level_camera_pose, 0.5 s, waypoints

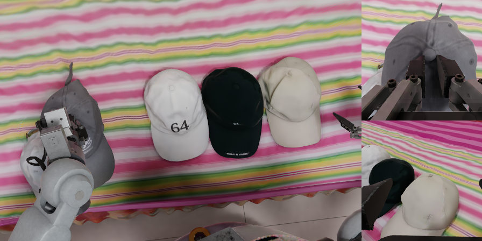R 413 1065 363, -67 28 68, 71 0 70, 98. L -278 1052 313, -22 71 67, 95 0 30, 16. Camera 1303, 0 96 28, 100 0 0
R603766341433528568571500570098 L430763328478571567595500530016

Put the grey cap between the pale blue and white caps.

L448777343486571569598500520000
